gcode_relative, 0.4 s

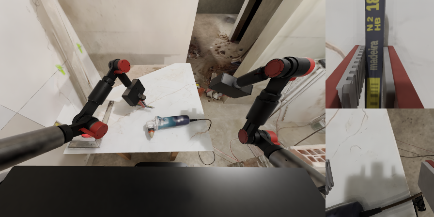R 521 -280 202, 49 13 -86, -23 -94 -27, 60. L 547 123 52, -9 -36 -93, -95 32 -3, 12. Base. Head 0 56. Camera 110 -2 643, 57 0 -82, 1 -100 1

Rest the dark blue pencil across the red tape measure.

T1 G91 G1 X0.0 Y0.0 Z0.0 A0.0 B0.0 C0.0 S59.9
T2 G91 G1 X-27.6 Y98.1 Z2.8 A-2.9 B2.2 C8.4 S0.0
